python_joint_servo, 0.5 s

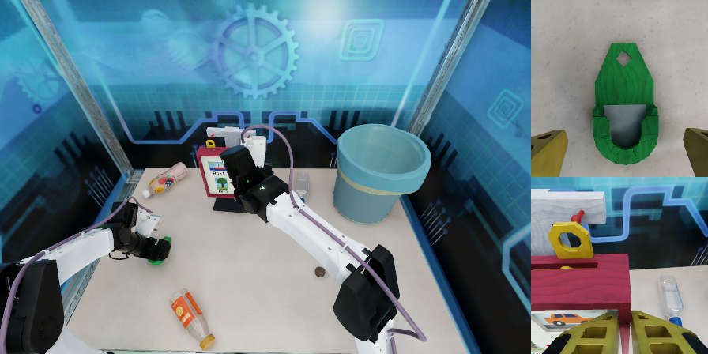R joints 42 116 112 -28 42 20, 485 -22 310, 92 -7 -39, -7 -100 2, 7. L joints 6 95 55 -29 5 15, 353 325 52, 35 -5 -93, -18 -98 -1, 80. Camera -42 -63 807, 69 3 -72, 2 -100 -1
right.servo_j([0.727, 2.016, 1.963, -0.489, 0.736, 0.347])
right.gripper.move(0.007)
left.servo_j([0.104, 1.666, 0.960, -0.501, 0.094, 0.256])
left.gripper.move(0.080)

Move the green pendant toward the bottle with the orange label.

right.servo_j([0.710, 2.042, 1.973, -0.427, 0.718, 0.331])
right.gripper.move(0.000)
left.servo_j([0.102, 1.715, 0.889, -0.373, 0.088, 0.245])
